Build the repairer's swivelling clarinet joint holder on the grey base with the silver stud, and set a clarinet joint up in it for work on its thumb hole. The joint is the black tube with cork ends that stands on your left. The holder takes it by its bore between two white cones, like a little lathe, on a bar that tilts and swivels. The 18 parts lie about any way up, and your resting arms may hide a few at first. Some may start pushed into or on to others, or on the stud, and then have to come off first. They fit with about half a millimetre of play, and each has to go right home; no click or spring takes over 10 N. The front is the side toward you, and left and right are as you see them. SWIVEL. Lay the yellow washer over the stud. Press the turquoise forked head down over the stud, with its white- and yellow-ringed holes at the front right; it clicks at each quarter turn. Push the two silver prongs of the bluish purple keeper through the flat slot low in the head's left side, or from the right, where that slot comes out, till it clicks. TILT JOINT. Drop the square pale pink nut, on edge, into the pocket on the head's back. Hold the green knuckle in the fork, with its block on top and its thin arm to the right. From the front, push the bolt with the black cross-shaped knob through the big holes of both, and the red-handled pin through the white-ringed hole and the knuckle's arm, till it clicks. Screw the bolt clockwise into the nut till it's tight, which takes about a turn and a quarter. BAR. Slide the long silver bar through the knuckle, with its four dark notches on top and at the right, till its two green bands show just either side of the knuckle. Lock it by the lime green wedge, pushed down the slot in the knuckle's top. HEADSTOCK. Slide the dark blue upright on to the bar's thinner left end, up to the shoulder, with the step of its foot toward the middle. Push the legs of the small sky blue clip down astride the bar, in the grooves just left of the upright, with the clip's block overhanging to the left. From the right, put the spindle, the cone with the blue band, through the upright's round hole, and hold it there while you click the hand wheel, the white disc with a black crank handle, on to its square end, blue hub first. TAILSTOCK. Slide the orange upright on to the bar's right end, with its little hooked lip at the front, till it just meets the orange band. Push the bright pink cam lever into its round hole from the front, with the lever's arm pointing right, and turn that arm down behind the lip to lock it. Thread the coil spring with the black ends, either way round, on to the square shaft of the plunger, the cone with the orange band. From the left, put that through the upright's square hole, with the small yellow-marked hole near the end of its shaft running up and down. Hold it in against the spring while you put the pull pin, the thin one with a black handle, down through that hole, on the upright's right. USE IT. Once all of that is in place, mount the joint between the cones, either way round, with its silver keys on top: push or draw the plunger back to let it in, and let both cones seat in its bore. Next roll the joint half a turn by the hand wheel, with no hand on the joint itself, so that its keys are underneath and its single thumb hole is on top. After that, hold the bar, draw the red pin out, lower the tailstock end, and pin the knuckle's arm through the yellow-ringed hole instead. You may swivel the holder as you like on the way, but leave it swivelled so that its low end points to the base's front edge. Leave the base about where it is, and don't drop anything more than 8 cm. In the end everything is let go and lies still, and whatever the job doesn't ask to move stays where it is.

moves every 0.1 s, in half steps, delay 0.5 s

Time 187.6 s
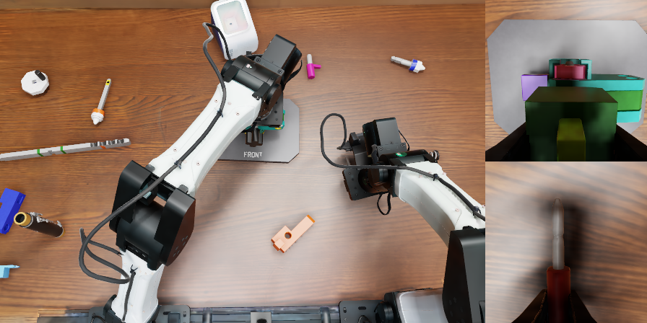C572 R562724309496598517597500525013 L505698339500597526600501497046

R501504496
R499504497
R499504497
R501504496
R499504497
R498490499
R499478502500500500490
R499462504
R496448509
R475444526514508512490
R452442549526514523490
R427446561532520534490
R413450564532524541490
R406456549524526546490
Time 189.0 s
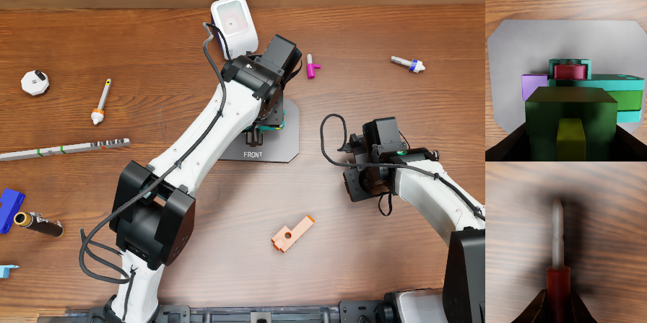C572 R562724306497599512597500525014 L505698339500597526600501497046

R404460534517526550490
R404460524513524552490
R404458519510522553490
R403452514506520555490
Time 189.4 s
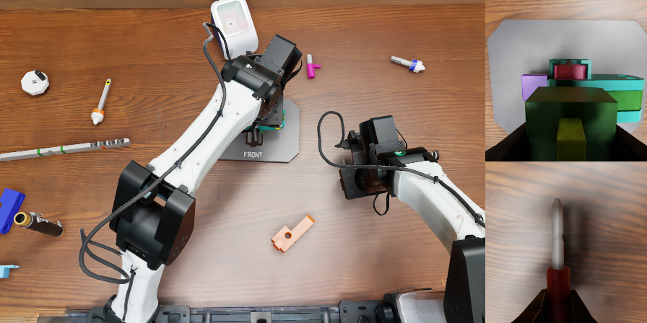C572 R557721309490598518598507519014 L505698339500597526600501497046

R402448508503518556490
R406446503500514556490
R413446496498512552490
R432448497498508542490
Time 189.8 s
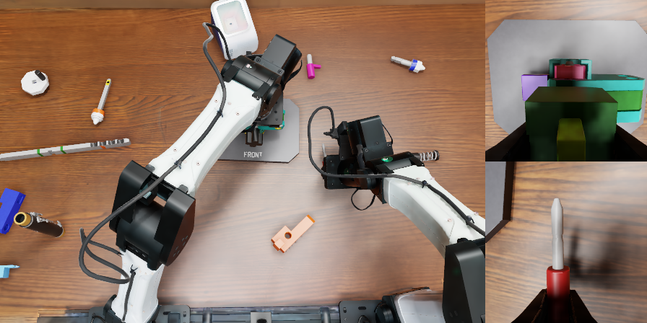C572 R543719315472592528596527509014 L505698339500597526600501497046

R442450497497506537490
R448448501499504533490
R451450501500502529490
R458454501502502526490
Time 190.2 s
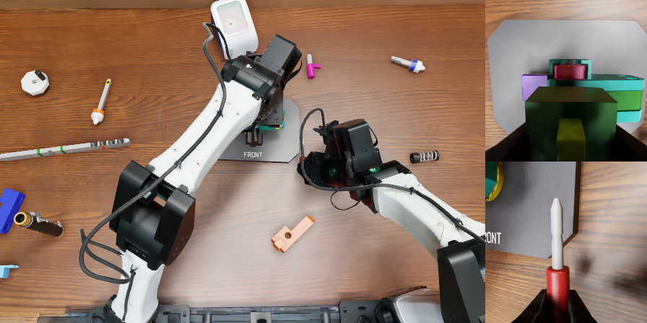C572 R530716316453582532587549501014 L505698339500597526600501497046

R464458502503500521490
R477464509504500515490
R483466518507500512490
R487466525508500510490
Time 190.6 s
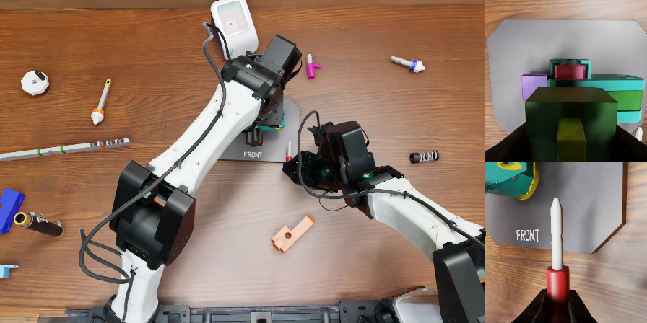C572 R522713315442575531578562495014 L505698339500597526600501497046

R490468529509498508490
R489466531510498507490
R486460531512498508490
R489458531514498507490
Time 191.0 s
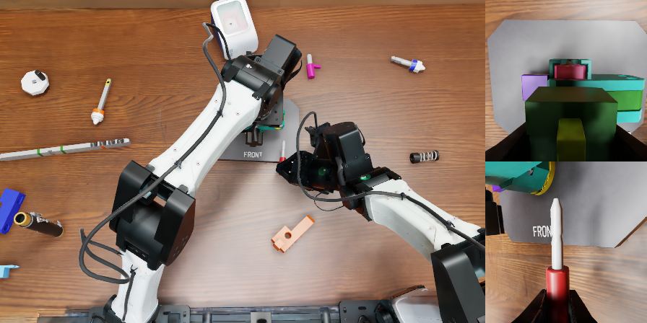C572 R519712314437572530573567492014 L505698339500597526600501497046

R490460529514498507490
R491460528513498506490
R491462528513500506490
R491466523513500506490
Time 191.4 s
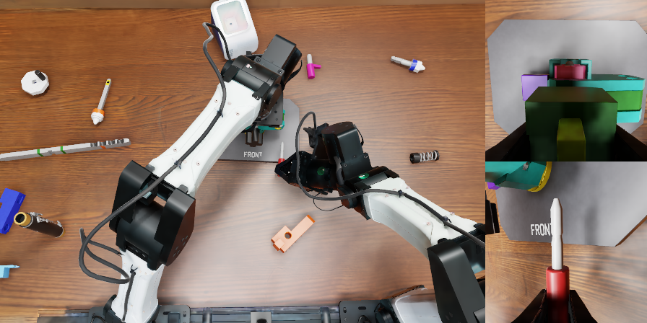C572 R518713314437572528573568491014 L505698339500597526600501497046

R495476514509498504490
R497482508505498503490
R498486506
R499490502
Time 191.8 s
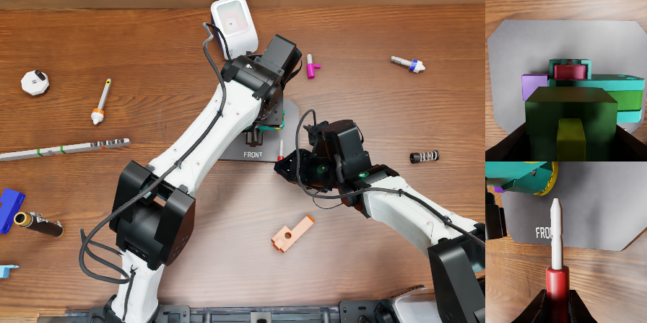C572 R518711315436571529572569492014 L505698339500597526600501497046

R500494500
R500494500
hold
hold
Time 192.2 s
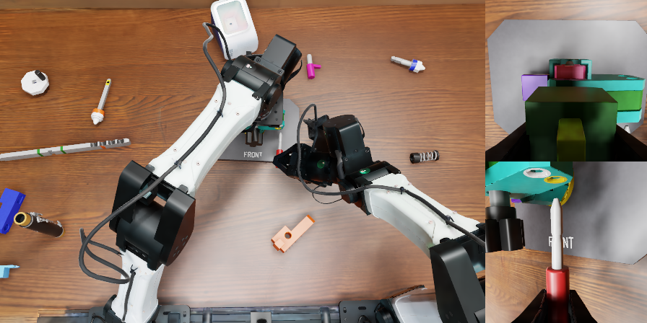C572 R517709317434569531571570494014 L505698339500597526600501497046

hold
hold
R498498499500498500490
R497494501500494500490
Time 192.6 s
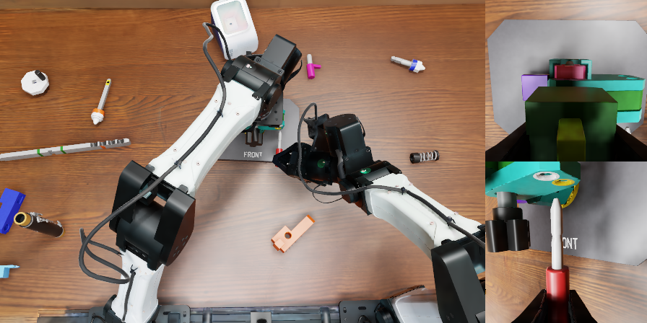C572 R517708318434568531570571495014 L505698339500597526600501497046

R497494505
R498494511
R498502506
R499508502
R499514497
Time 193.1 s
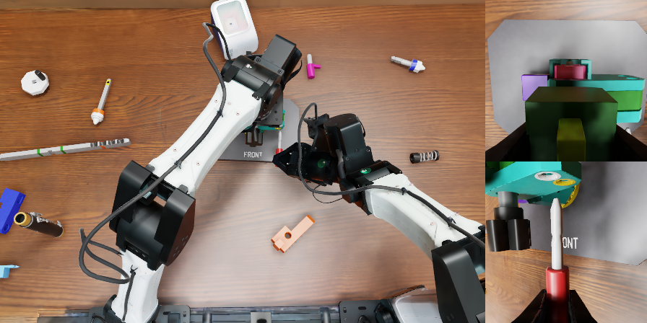C572 R517708318434568531571571495014 L505698339500597526600501497046

R499514497
R499514497
R499514497
R499514497
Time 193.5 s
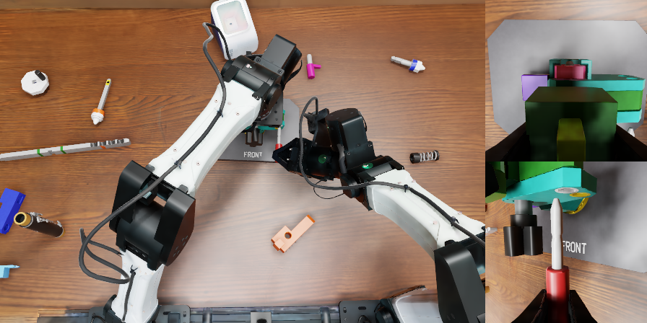C572 R517705319432567531570571498014 L505698339500597526600501497046

R499512497
R499508497
R499504497
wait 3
R499504497497500501490
